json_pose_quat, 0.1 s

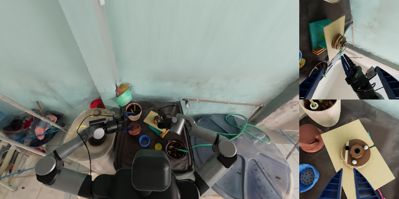R 464 -103 197, 52 34 -78, 58 -82 3, 20. L 430 103 278, 53 -77 -36, 47 -10 88, 101. Camera -51 -15 1063, 67 0 -75, 2 -100 1
{"right": {"position": [0.464, -0.103, 0.197], "rotation": [0.086, -0.899, -0.290, -0.317], "gripper": 0.020}, "left": {"position": [0.430, 0.103, 0.278], "rotation": [0.559, 0.736, 0.374, 0.076], "gripper": 0.101}}

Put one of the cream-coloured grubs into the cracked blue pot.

{"right": {"position": [0.470, -0.106, 0.195], "rotation": [0.088, -0.898, -0.290, -0.320]}, "left": {"gripper": 0.102}}
